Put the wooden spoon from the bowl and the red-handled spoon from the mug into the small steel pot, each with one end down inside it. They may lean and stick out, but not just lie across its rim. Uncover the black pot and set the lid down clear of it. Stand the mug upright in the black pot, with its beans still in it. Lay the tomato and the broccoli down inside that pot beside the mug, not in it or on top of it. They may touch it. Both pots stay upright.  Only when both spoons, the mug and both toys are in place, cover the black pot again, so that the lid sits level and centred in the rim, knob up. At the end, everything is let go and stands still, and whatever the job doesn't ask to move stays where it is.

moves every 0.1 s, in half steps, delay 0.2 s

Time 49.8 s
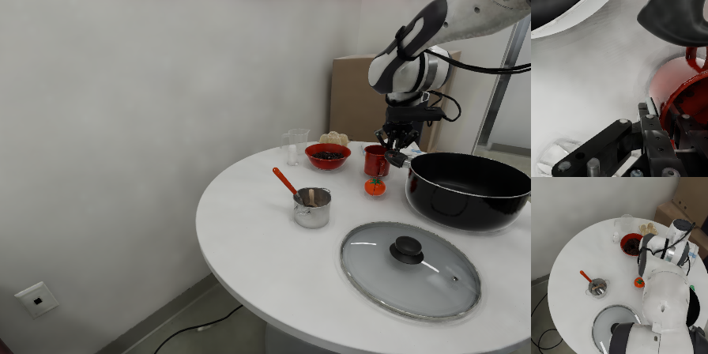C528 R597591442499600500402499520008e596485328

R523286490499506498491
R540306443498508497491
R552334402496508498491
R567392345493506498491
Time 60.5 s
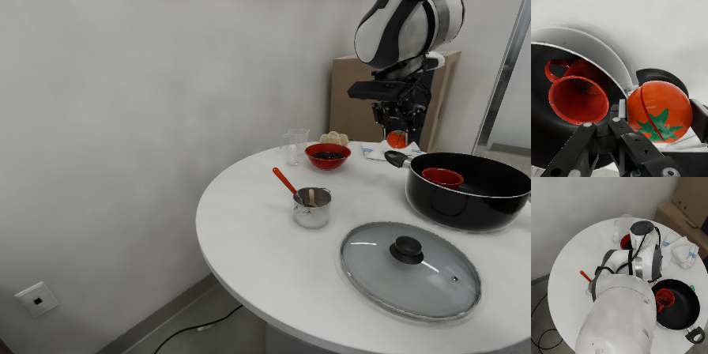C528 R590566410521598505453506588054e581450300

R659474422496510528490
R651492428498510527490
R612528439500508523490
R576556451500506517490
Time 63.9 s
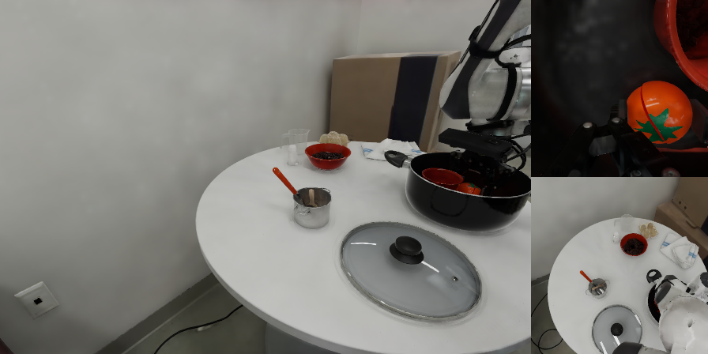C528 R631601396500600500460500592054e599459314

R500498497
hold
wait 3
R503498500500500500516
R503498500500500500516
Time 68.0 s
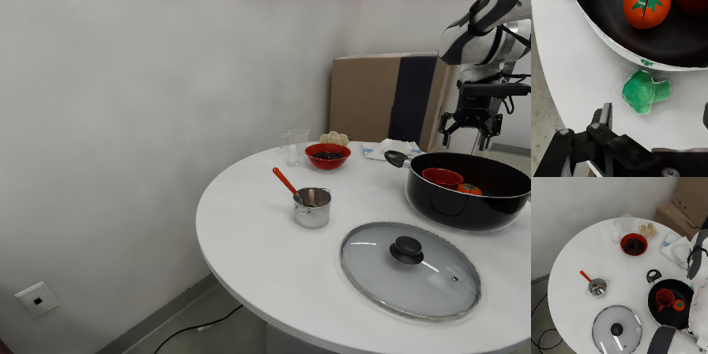C528 R641583423490596474407500537079e616487328

R498498497
hold
R499496498
R497496500
R497496500
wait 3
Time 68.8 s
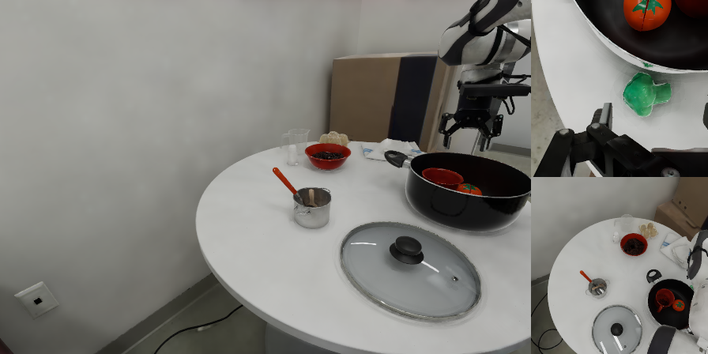C528 R641583423490596474407500537079e616486328

hold
hold
R502502503
R502502503
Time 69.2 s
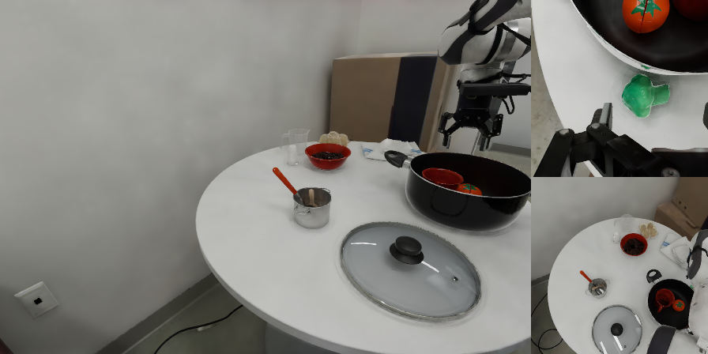C528 R641582422490596474407500537079e616486328

R501522502502500499504
R500544500
R498572497500498500500
R495590496
R494594499501496502500
R495588504
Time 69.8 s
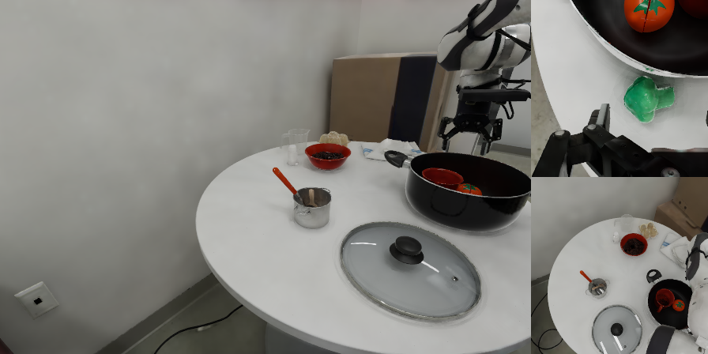C528 R641587421490596474407501537083e616486328

R495572506
R496556508502496503500
R494542509504496505500
R496536511504496505500
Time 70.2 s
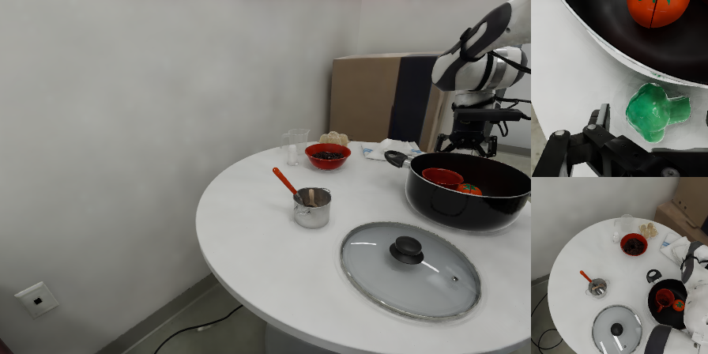C528 R640599420491596473407502537083e615490330

R496526511504496505500
R496520511504496505500
R496516511504496505500
R496516511504496505500
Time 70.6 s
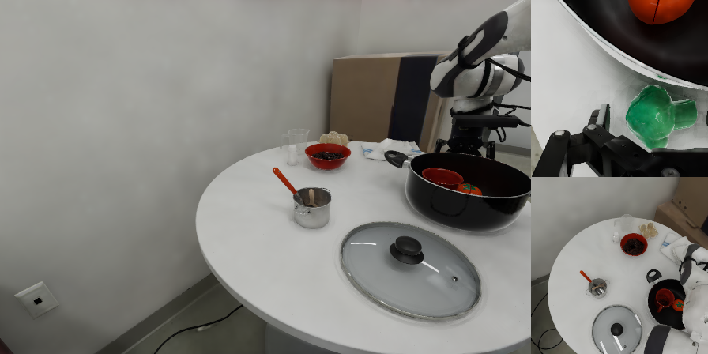C528 R640602420492596473407502537083e615492330

R496516511504496505460
R494516509504496505460
R496514508502498506460
R498510507501498504460
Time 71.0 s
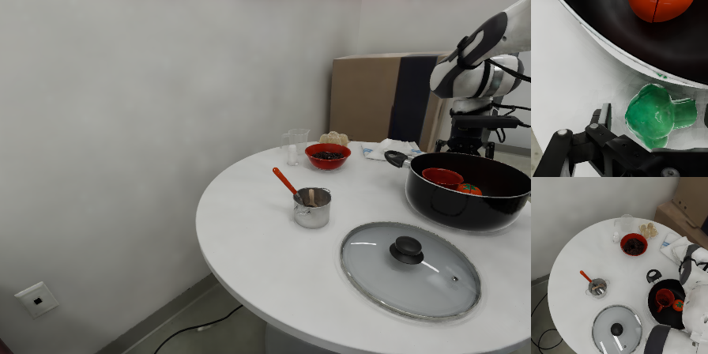C528 R640602420492596474407502536072e615492330

R500506507501500504460
R502506506502500503460
R501506504501500502460
R500506503500500500460
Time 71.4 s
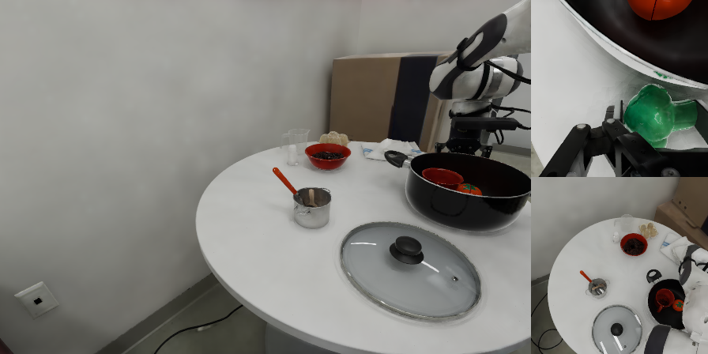C528 R640603420491596474406501535061e615493330

R500506503
R500506503
R500506500
R499506498
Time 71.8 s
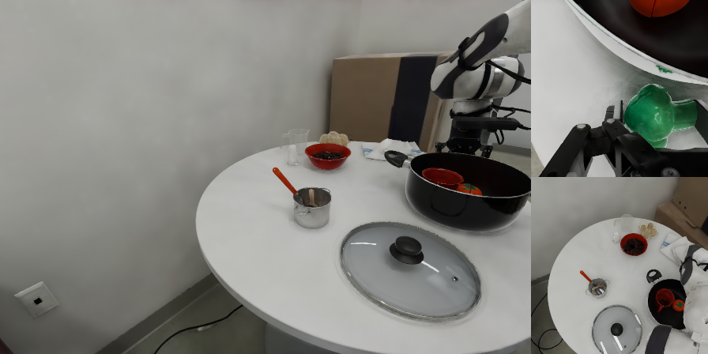C528 R640603421490596475406500535061e616493330

R500506497
R500506497
R505484504
R510460510
R512412513503500498490
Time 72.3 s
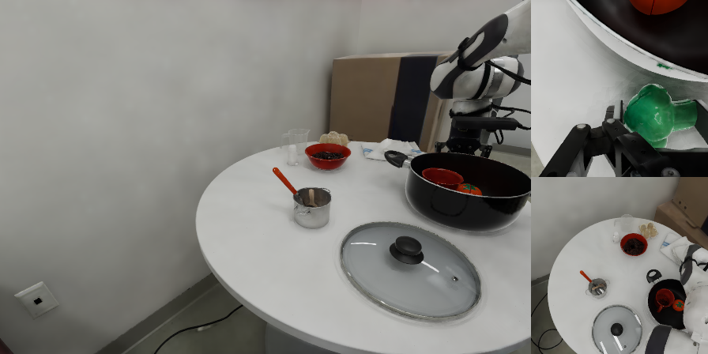C528 R640603422490596475406500535061e616493330

R511364512508500497490
R508318501512500493490
R505288486516498491490
R490300443517486490490
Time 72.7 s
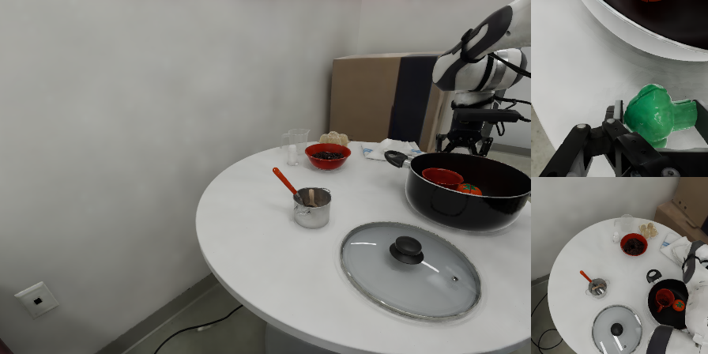C528 R642595426491598480406499535061e616490329

R476328404517472490490
R454384345514452492490
R455436346505458494490
R444476297500446497490
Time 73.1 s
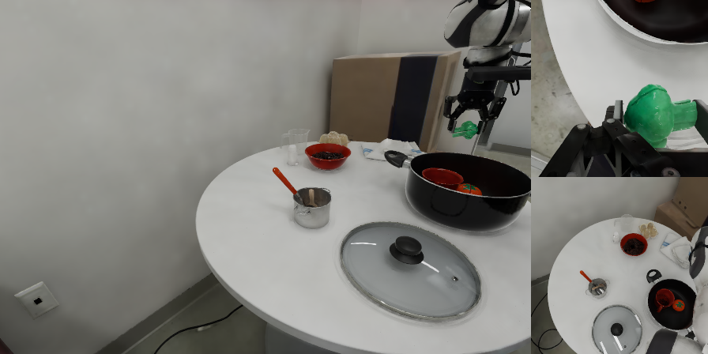C528 R641565429497600495403498524061e612468320

R440510268500434497490
R431506257506420498490
R422516259506420501490
R419532261505424504490
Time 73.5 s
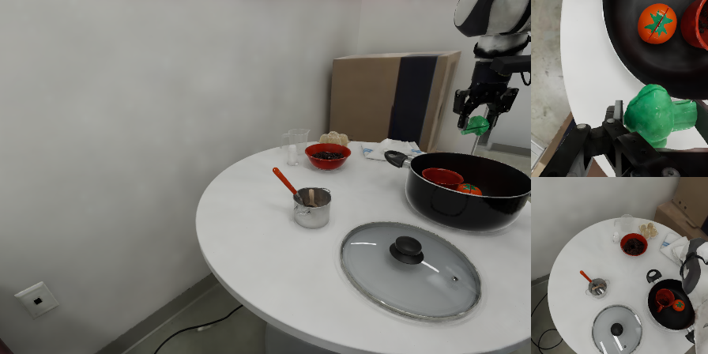C528 R635564409501600497400501494061e609449305

R438578307505444504490
R456610358506462501490
R475626409504478499490
R484630445503488500490
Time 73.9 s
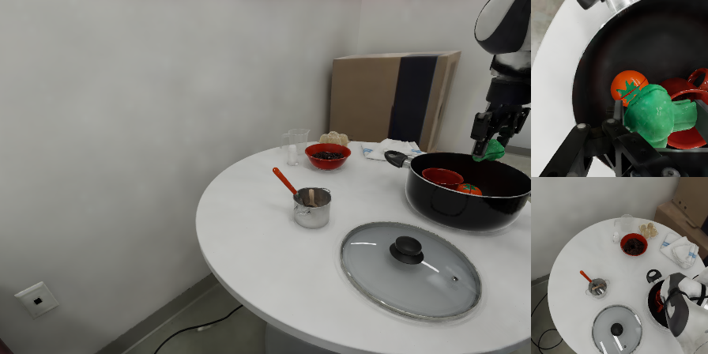C528 R627572386500600499406499466061e608440293

R490612470501494502490
R497594482
R500568490
R499546496
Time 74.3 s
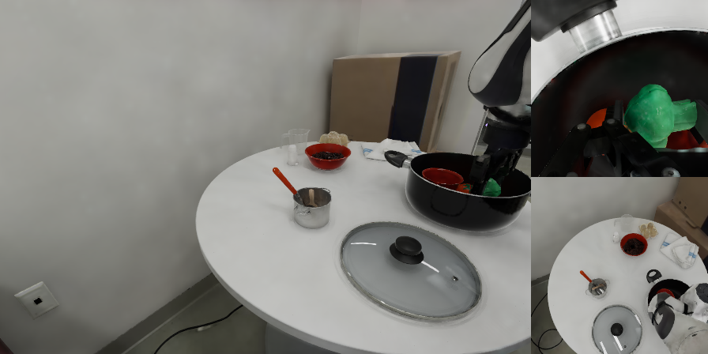C528 R625591378500600499408500460061e607443299

R497528500
R497518500
R496506498
R498498497
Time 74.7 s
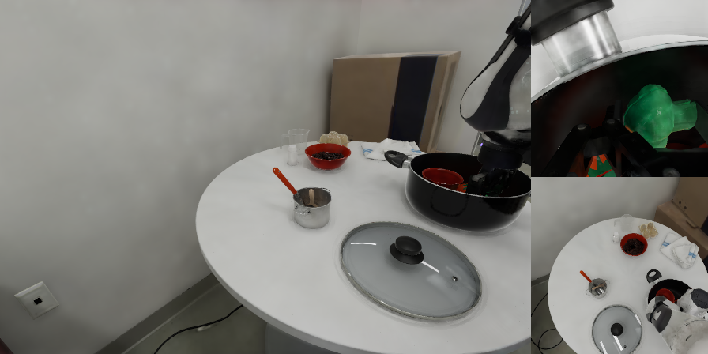C528 R625601378500600499408500460061e607448305

R496492495
R497492492
R497492492
R497492492
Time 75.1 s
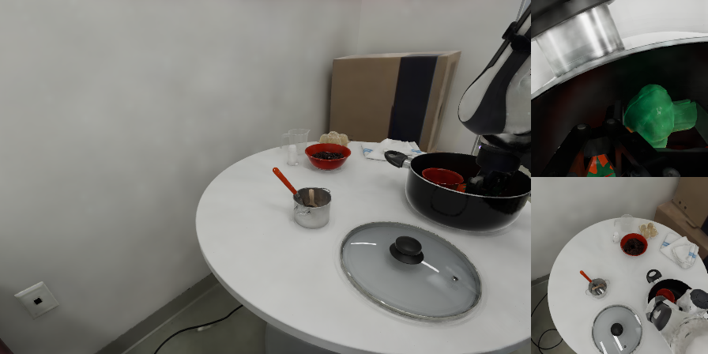C528 R625602378500600499409500459061e608450306

R498492491
R498492491
R498492491
R498492491
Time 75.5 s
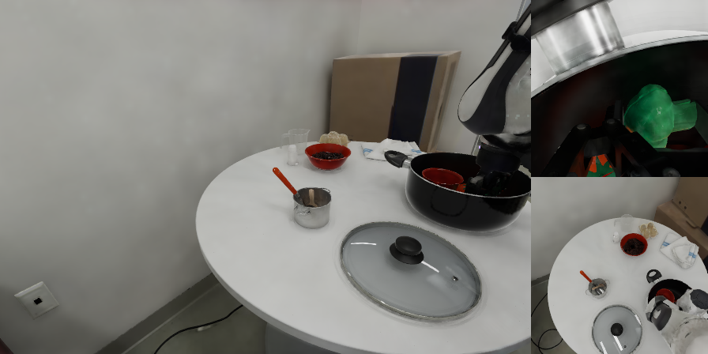C528 R625602378500600500409500459061e608449306

R498492494
R498494497
R499496498
hold
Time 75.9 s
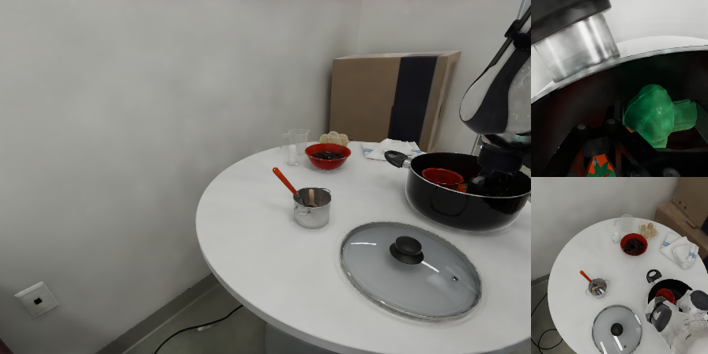C528 R625601377500600500409500459061e608449305

hold
hold
hold
R501502502500500500516
R501502502500500500516
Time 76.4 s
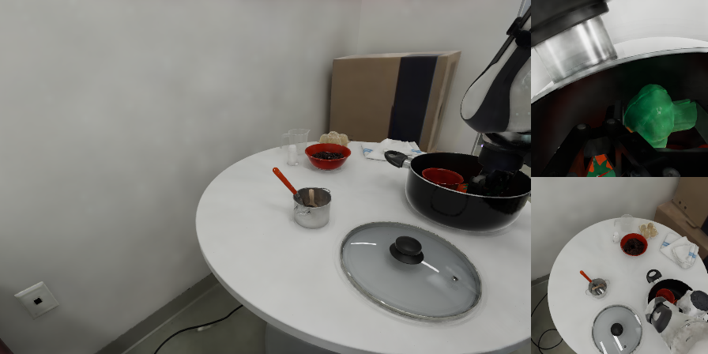C528 R624601377500600500409500459061e608448305

R501476502500500500516
R501450502500500500511
R498400501
R497358492
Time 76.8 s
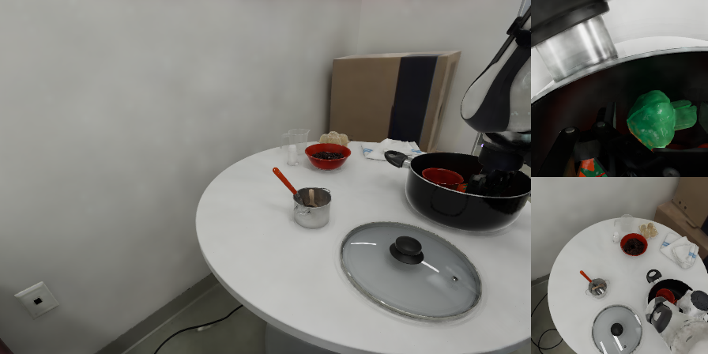C528 R624599378499600501409500459077e608446302

R467338469
R436336448
R388372416496502498495
R354410394495504496495
